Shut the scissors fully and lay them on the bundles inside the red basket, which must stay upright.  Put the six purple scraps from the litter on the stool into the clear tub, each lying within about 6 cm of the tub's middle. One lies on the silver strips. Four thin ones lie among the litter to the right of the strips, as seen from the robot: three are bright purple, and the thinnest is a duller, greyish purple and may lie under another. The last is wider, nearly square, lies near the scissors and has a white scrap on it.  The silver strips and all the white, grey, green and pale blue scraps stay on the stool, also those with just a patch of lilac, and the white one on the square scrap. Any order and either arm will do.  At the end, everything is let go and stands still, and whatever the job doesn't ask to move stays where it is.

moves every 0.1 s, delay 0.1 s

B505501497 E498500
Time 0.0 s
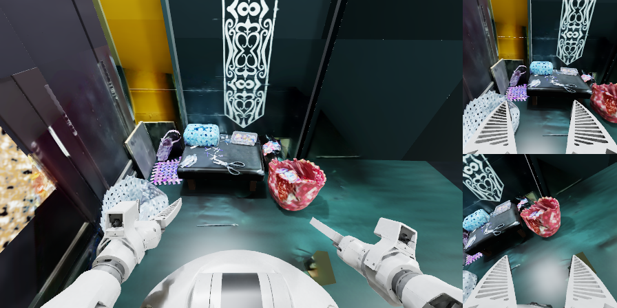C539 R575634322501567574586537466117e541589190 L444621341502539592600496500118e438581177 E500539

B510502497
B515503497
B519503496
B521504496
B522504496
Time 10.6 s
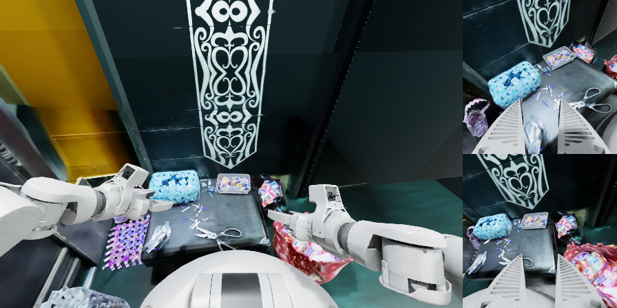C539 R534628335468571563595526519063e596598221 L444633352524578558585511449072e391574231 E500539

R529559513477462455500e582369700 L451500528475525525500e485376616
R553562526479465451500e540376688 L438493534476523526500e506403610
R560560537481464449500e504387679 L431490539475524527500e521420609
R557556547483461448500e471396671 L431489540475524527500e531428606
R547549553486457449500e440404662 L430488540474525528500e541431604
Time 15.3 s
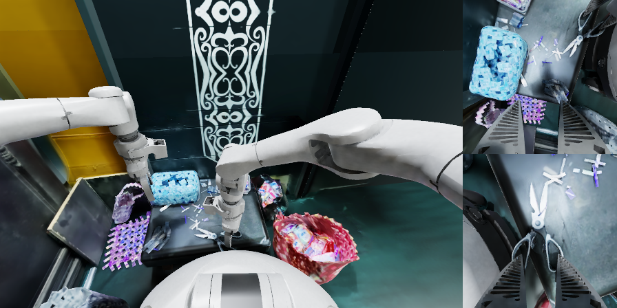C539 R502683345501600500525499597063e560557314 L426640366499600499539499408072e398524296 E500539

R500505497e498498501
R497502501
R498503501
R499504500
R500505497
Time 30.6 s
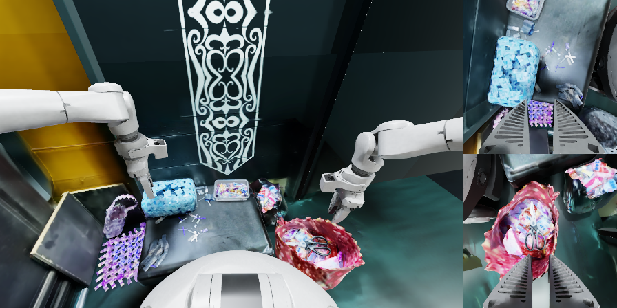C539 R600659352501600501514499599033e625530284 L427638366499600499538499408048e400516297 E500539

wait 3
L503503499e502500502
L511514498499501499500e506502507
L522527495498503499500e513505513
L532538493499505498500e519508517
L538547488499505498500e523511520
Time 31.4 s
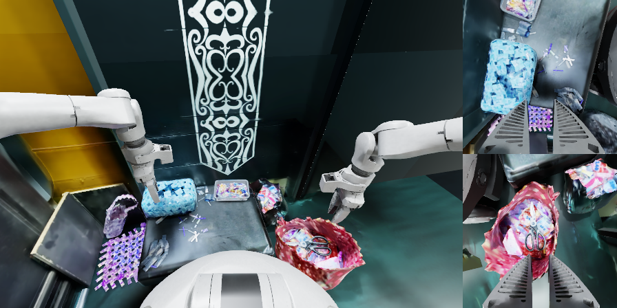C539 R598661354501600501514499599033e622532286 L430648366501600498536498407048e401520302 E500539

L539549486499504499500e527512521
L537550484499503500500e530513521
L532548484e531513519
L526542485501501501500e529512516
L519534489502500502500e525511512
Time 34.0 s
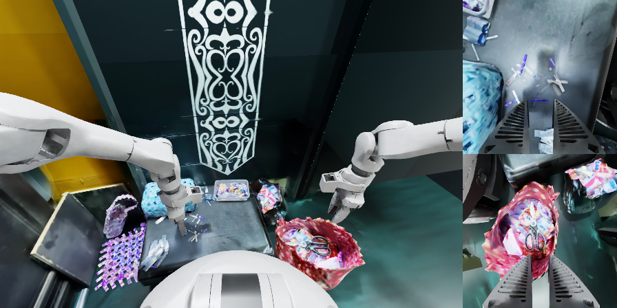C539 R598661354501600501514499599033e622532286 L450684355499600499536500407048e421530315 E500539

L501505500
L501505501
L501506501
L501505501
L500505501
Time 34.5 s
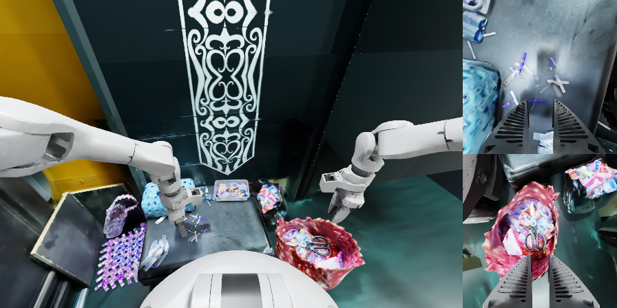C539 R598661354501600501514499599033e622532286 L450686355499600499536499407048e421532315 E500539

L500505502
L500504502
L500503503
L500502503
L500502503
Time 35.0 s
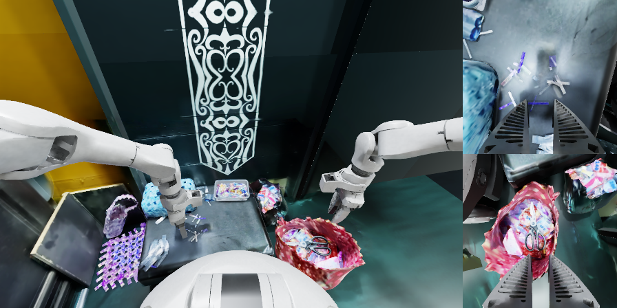C539 R598661354501600501514499599033e622532286 L450688355499600499537499407048e422534315 E500539

L500503503
L500503503
L500502502
L500501502
L500501502
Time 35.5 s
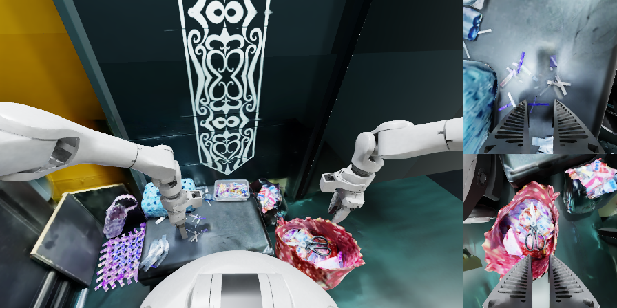C539 R598661354501600501514499599033e622532286 L450690355499600499537499407048e423535315 E500539

L499501503
L499501502
hold
L500501500
hold
L500501500
L500501500
L500502500
hold
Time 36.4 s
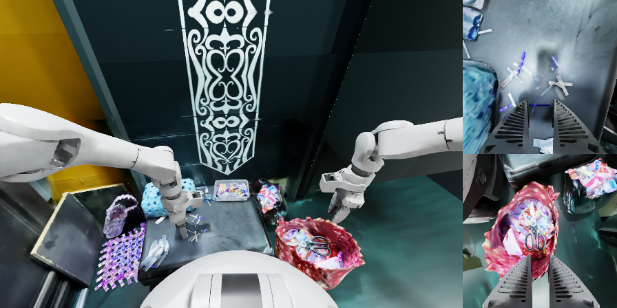C539 R598661354501600501514499599033e622532286 L450690355499600499536500407048e423535315 E500539

hold
L500500500
hold
L500499500
L500498500
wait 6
L499500500
L499501501
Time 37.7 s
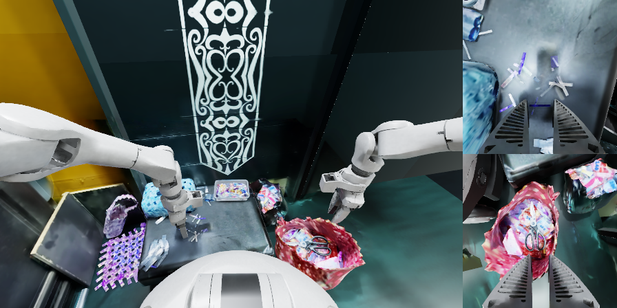C539 R598661354501600501514499599033e622532286 L450690355499600499536500407049e423535315 E500539

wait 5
L501501499
hold
hold
hold
hold
L500500500499501500500
L500501500
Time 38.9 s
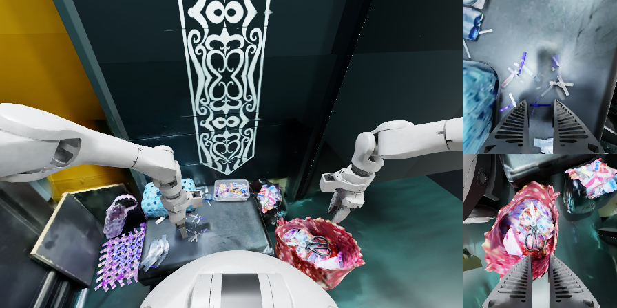C539 R598661354501600501514499599033e622532286 L450690356499600499536499407049e423535315 E500539

hold
hold
hold
hold
hold
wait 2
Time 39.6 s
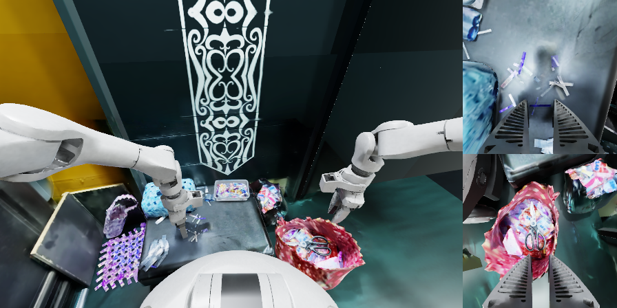C539 R598661354501600501514499599033e622532286 L450690356499600498536499407049e424535316 E500539

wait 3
L500500500500500499488
L500500500500500499488
L501500499500499500493
L501500498
L500500498
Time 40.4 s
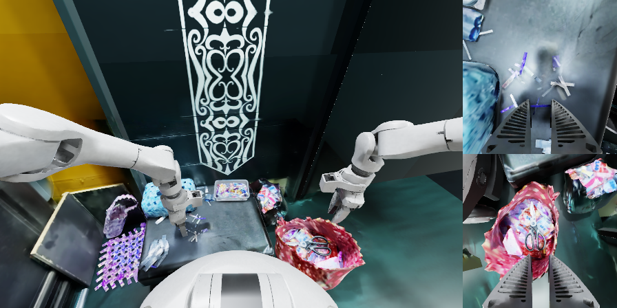C539 R598661354501600501514499599033e622532286 L450690356500600499536499407039e423535315 E500539

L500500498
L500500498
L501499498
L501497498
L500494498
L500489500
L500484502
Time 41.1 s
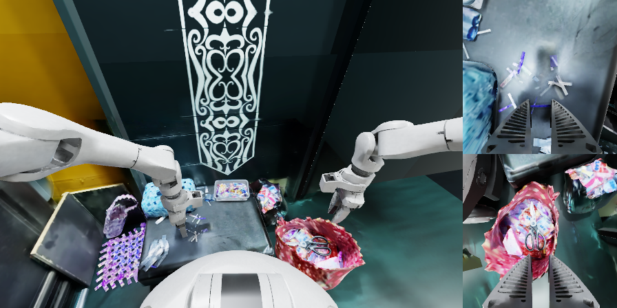C539 R598661354501600501514499599033e622532286 L450690355499600498536499407039e423535315 E500539

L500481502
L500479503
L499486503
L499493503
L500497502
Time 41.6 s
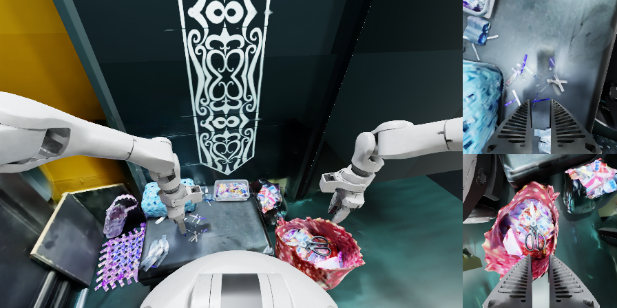C539 R598661354501600501514499599033e622532286 L450683355499600499536499407037e421530315 E500539

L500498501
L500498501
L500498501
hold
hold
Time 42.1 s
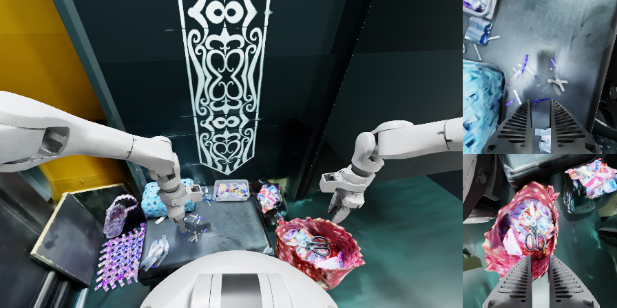C539 R598661354501600501514499599033e622532286 L450682356499600499536499407037e421530315 E500539

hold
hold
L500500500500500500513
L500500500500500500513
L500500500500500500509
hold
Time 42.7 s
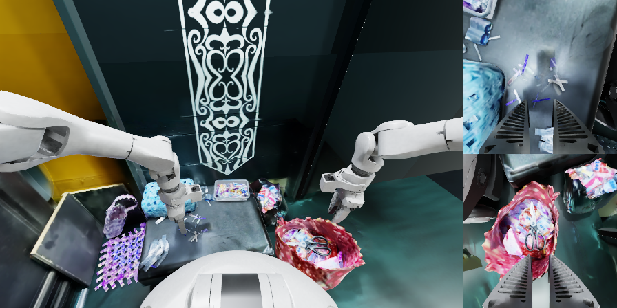C539 R598661354501600501514499599033e622532286 L450682356499600499536499407048e421530315 E500539

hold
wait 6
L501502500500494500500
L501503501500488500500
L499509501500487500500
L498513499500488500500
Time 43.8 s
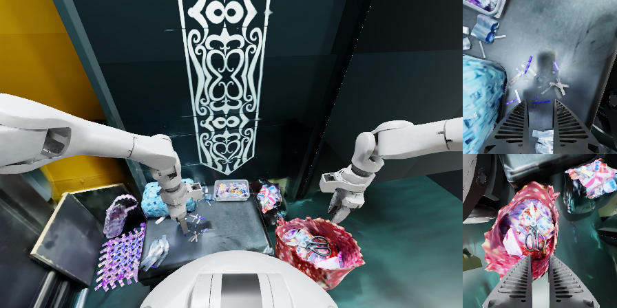C539 R598661354501600501514499599033e622532286 L451683356500600499546499411049e421531315 E500539

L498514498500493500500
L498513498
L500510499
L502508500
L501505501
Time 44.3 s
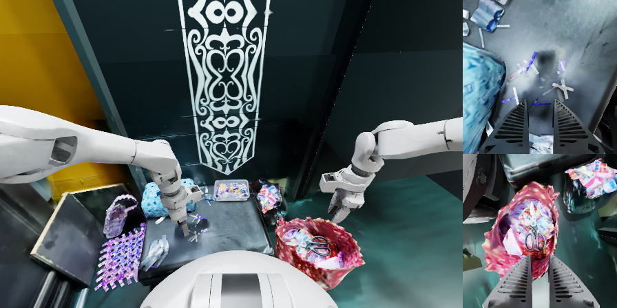C539 R598661354501600501514499599033e622532286 L450687356500600498553499415049e421535315 E500539

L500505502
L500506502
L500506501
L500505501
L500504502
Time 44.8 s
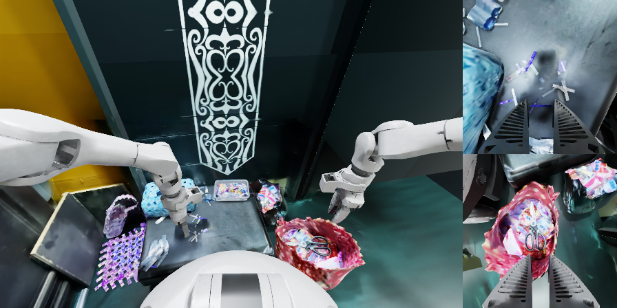C539 R598661354501600501514499599033e622532286 L450689356501600499553498415049e422536315 E500539

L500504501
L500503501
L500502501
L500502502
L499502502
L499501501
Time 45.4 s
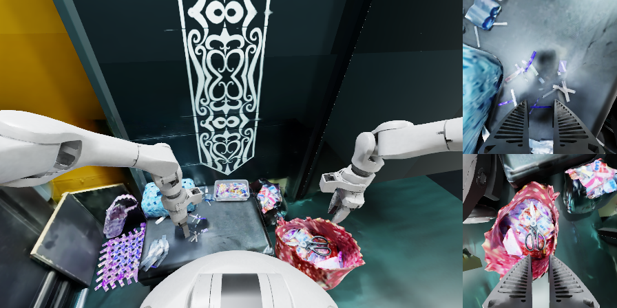C539 R598661354501600501514499599033e622532286 L450690356500600499553499415049e422537315 E500539

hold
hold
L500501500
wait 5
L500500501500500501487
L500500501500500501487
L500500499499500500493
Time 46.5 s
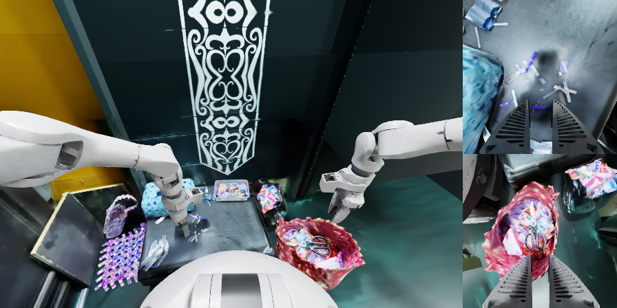C539 R598661354501600501514499599033e622532286 L450690356500600499553499415041e423537315 E500539

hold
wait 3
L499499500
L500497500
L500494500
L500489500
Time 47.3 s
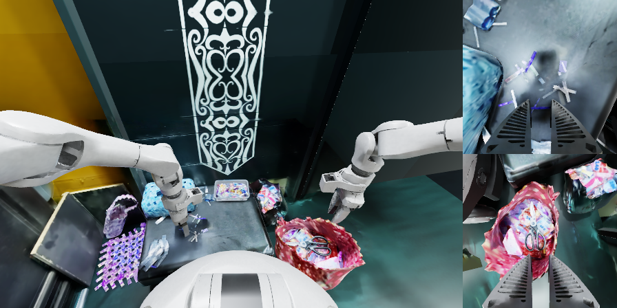C539 R600659352501600501514499599033e625530284 L453688354500600498553499415039e425535313 E500539

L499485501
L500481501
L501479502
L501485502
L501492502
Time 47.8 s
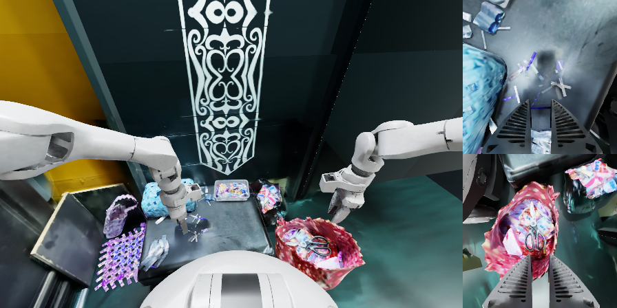C539 R600659352501600501514499599033e625530284 L453682354500600498552499415039e423531313 E500539

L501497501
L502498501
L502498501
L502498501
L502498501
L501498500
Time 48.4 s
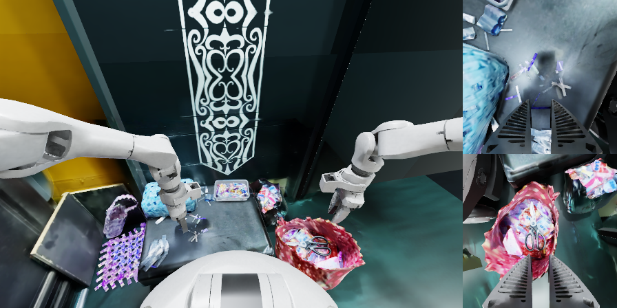C539 R600659352501600501514499599033e625530284 L453681354500600498553499415039e423530313 E500539

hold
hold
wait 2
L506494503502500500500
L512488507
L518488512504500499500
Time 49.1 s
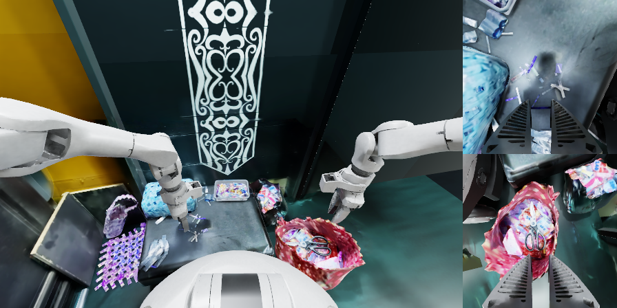C539 R600659352501600501514499599033e625530284 L454679355500600499553499415039e423529313 E500539

L521490515505500499500
L522493515505500499500
L523495515505500499500
L523498515505500498500
L522499515505500498500
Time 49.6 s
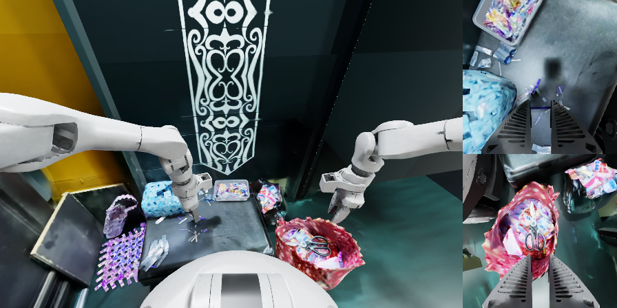C539 R600659352501600501514499599033e625530284 L465674363503600508553505416039e425528314 E500539

L523499517505500498500
L523499518505501499500
L523500519505501499500
L523500519505500498500
L522500519505500498500
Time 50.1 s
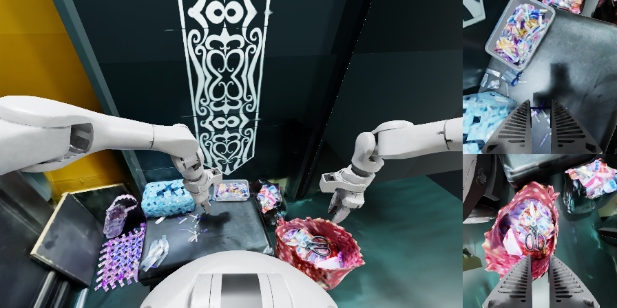C539 R600659352501600501514499599033e625530284 L476672373505598517553512416039e430530315 E500539

L521501520505500498500
L521501521505500498500
L520501523505500499500
L519501525506501499500
L519501525506501499500
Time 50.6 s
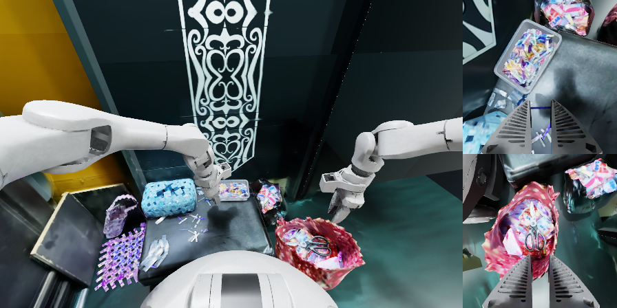C539 R600659352501600501514499599033e625530284 L486671383508597525554517418039e437532317 E500539

L518502524506500499500
L518502525506500499500
L517504525506501498500
L518505525506501498500
L517507524505500499500
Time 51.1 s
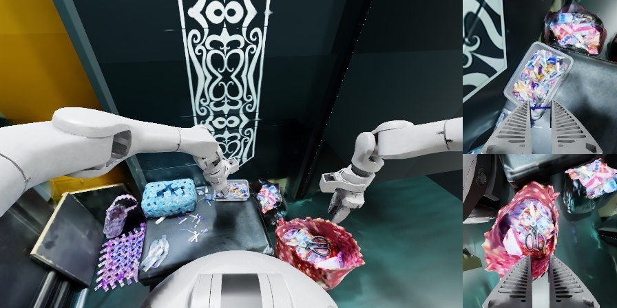C539 R600659352501600501514499599033e625530284 L494672395510593534555523420039e445536317 E500539

L518509523505501499500
L516512519505501499500
L512516513504501499500
L506513505
L502507501
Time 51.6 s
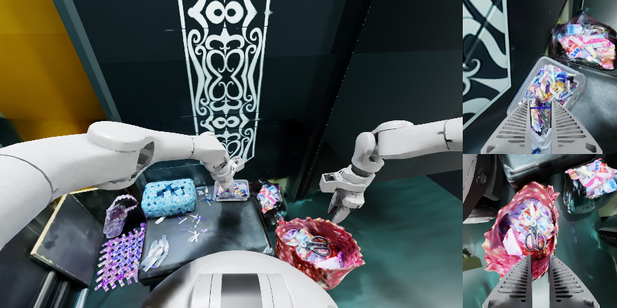C539 R600659352501600501514499599033e625530284 L501676405513591541555528421039e454541317 E500539

L500502500
hold
hold
L499502501
L499502501
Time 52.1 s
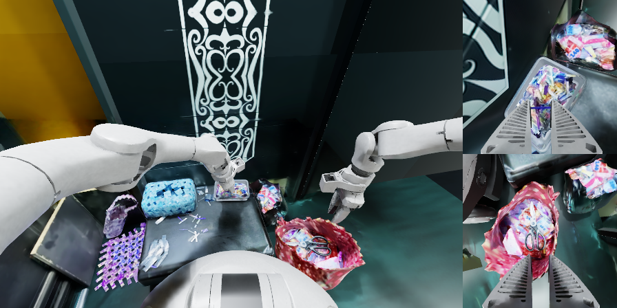C539 R600659352501600501514499599033e625530284 L501676405513590541555528421039e455542316 E500539

hold
hold
hold
L500500500500500500509
L500499500500500500509
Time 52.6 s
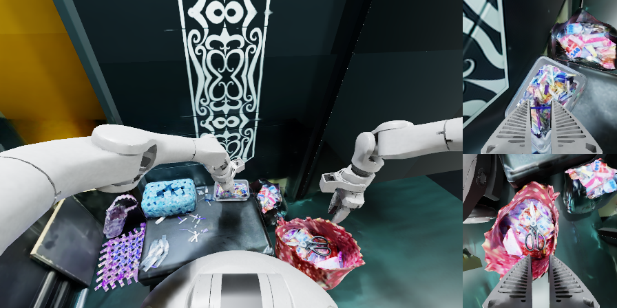C539 R600659352501600501514499599033e625530284 L501677405513590541555528421040e455542316 E500539

L496492495500500500506
L493486491
L482480480499501501500
L474478471498503502500
L464482461497507503500
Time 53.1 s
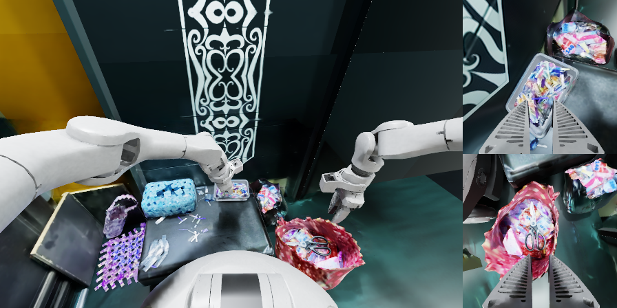C539 R600659352501600501514499599033e625530284 L497672399513591540552528420046e445538317 E500539

L459487455497510505500
L457490455497512506467
L459491456497513506467
L460493456497514507484
L461494456497514507505
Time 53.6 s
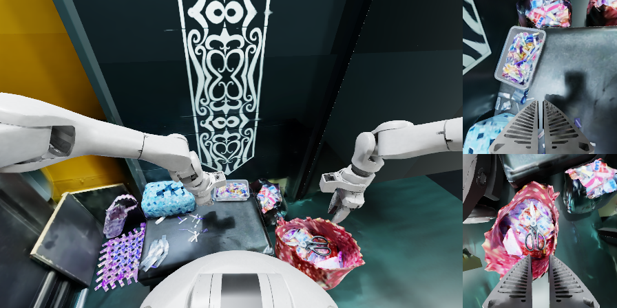C539 R600659352501600501514499599033e625530284 L479669375511594532532527409009e423527313 E500539

L462495456497514507500
L463495456496514506500
L464496457496514506500
L465496458497514506500
L466498457498513505500
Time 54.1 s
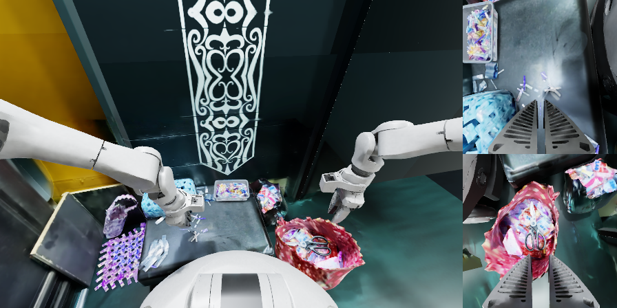C539 R600659352501600501514499599033e625530284 L458671350506597522503522403011e410519306 E500539

L466499456498512504500
L467502456498509503500
L467505457499506502500
L472511463
L477515471
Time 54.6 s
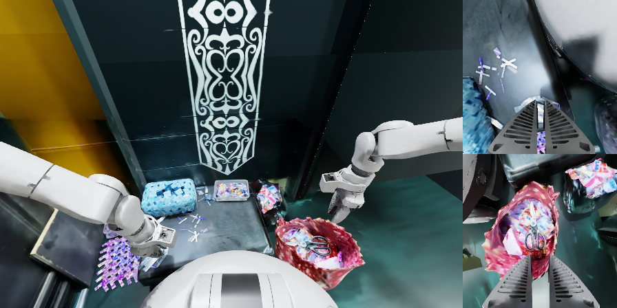C539 R598661354501600501514499599033e622532286 L436677327502599517485517403011e397517299 E500539

L486515482e483516482
L492514489e486517486
L495510492
L497504496
hold
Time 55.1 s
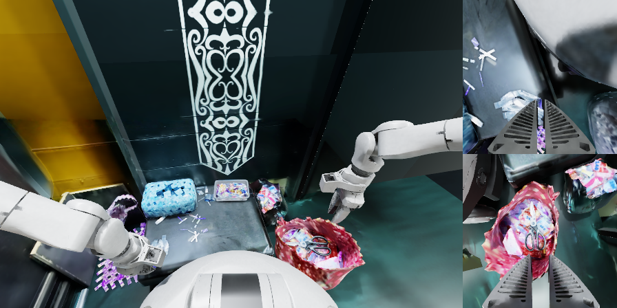C539 R598661354501600501514499599033e622532286 L431683319502598518485518403011e391523293 E500539

hold
L498505502
L497510502500498500500
L499508500
L500508498e496511496
L501508500e496512495
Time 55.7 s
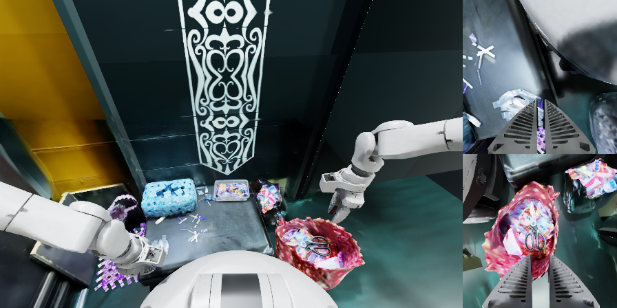C539 R598661354501600501514499599033e622532286 L431685320502598518486518403011e392525293 E500539

L497509497
L498508497
L499504500
L500503500
L500504501
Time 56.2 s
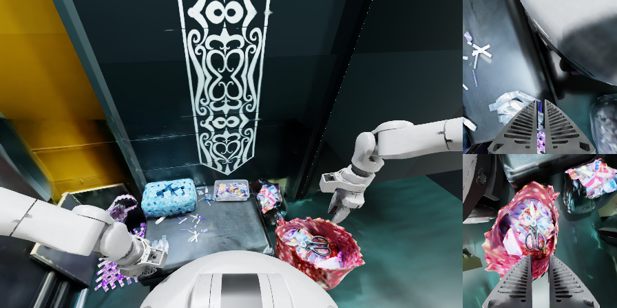C539 R598661354501600501514499599033e622532286 L430688320502598518486518403011e391529292 E500539

L500504501e498506498
L501503499e498506497
L499504498
L498503499
hold
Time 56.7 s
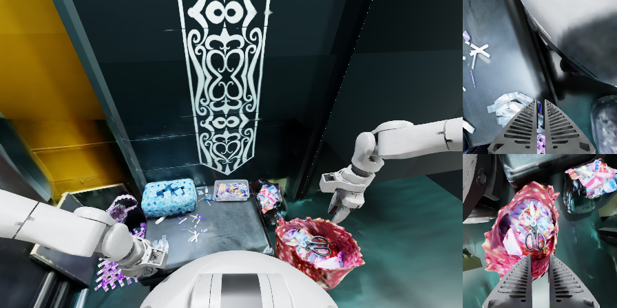C539 R598661354501600501514499599033e622532286 L430690320502598518486518403011e391530292 E500539

hold
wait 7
L500500501501500500495
L500500501501500500495
L501500502501500500495
L500500500500500500496
